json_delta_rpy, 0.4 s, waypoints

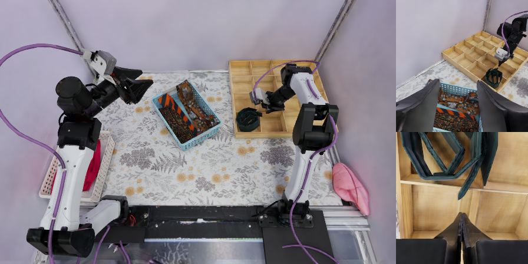R 431 -284 92, 3 46 -89, 98 14 11, 0. L 305 169 451, 70 -71 8, -71 -70 2, 47. Camera -171 -1 960, 50 2 -87, 1 -100 -2

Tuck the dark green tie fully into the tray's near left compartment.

{"right": {"position": {"x": 17.3, "y": -2.2, "z": -13.7}, "rotation": {"roll": 0.0, "pitch": 2.7, "yaw": 0.9}}, "left": {"position": {"x": -0.1, "y": 0.0, "z": 0.0}, "rotation": {"roll": 0.0, "pitch": -0.1, "yaw": 0.1}}}
